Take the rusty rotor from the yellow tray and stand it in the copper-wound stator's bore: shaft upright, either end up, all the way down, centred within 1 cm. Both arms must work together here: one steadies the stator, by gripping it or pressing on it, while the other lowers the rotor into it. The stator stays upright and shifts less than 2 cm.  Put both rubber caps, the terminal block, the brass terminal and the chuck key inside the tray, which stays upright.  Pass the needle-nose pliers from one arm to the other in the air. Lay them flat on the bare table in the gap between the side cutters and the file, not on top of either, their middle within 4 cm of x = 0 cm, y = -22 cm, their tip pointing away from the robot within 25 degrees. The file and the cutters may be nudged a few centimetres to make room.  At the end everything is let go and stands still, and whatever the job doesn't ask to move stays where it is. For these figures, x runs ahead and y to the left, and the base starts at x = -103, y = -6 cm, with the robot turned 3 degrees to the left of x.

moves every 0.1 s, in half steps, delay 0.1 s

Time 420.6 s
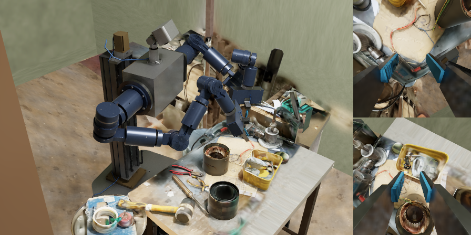C535 R580780611551586502490509401028e503766586 L580790662489599488405486471051e589759723 E505558

L488532518511460500500e497520503
L488532518509460501500e496522506
L488530518508460499500e495522504
L487530516510460498500e494520502
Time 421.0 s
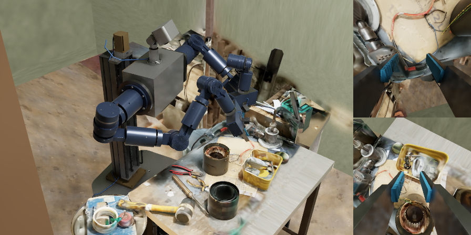C535 R580780611551586502490509401028e503766586 L577797666492599493420489441051e588764724 E505558

L487530516510462498500e494518502
L487528516507462497500e495520504
L487526516506462498500e496520506
L485524517506464498500e495518504
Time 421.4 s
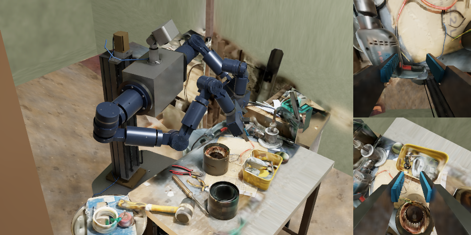C535 R580780611551586502490509401028e503766586 L574804670495600498445496416051e587768724 E505558

L485524517506466498500e495518504
L487524516506468498500e494516502
L488522513506470498500e494516502
L488518513506472498500e494514502
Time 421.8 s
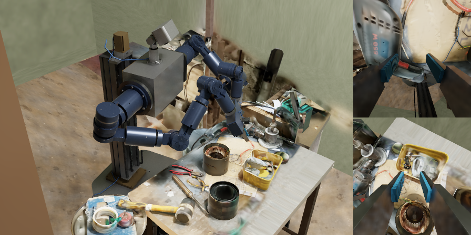C535 R580780611551586502490509401028e503766586 L571809673497600502469501405051e586772725 E505558

L488516513504474498500e494512502
L489516511503476497500e495512504
L491514510503480497500e496510502
L490512508502484499500e497510503
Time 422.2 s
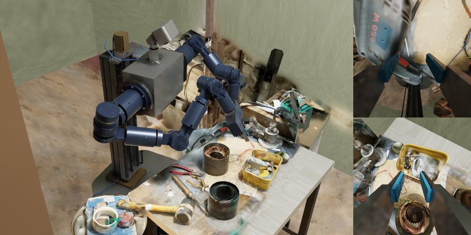C535 R580780611551586502490509401028e503766586 L569812676499600504485503401051e585774726 E505558

L492510508502486499500e497508503
L494508507501488497500e496506502
L497506503502492499500e498506501
L499504503500496500500e498504501
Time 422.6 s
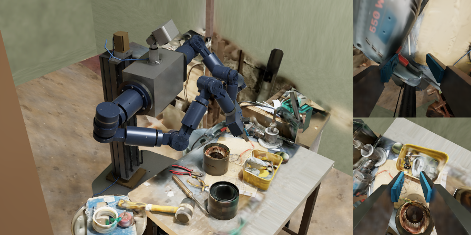C535 R580780611551586502490509401028e503766586 L567814677499600505496505400051e585776726 E505558

Le501502502
hold
hold
hold
